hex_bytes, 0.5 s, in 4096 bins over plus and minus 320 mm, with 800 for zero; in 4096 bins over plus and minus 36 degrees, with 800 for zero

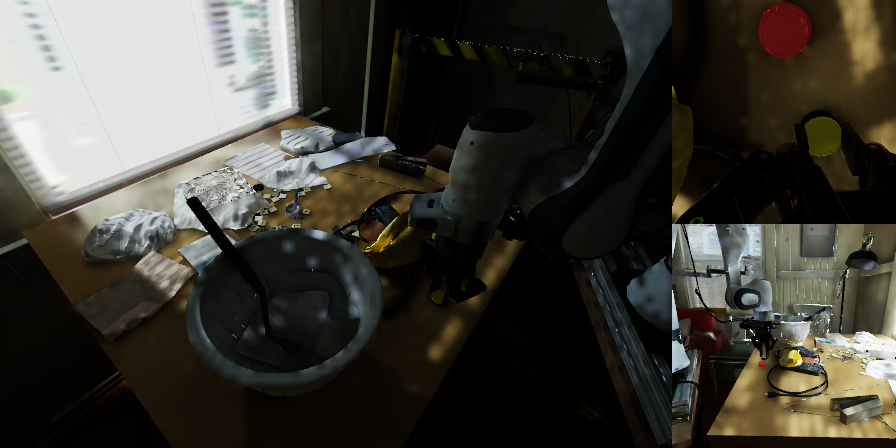R 205 508 389, 0 100 0, 50 0 -86, 30. Camera 530, 1 65 76, 100 -1 0

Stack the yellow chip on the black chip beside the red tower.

7FF8008007FF80180B846
